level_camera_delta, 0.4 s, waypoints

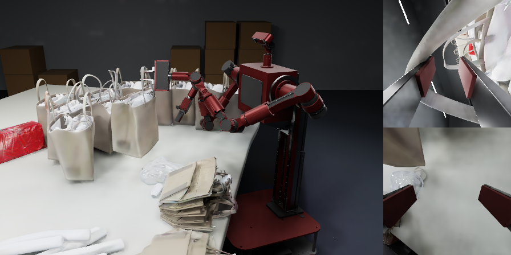R -86 688 2024, -48 83 -28, 5 34 94, 92. L -261 360 1801, -98 1 19, -4 96 -29, 34. Camera 900, 0 34 94, 100 0 0

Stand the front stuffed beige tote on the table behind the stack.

R500500500500500500501 L479495379501490499466
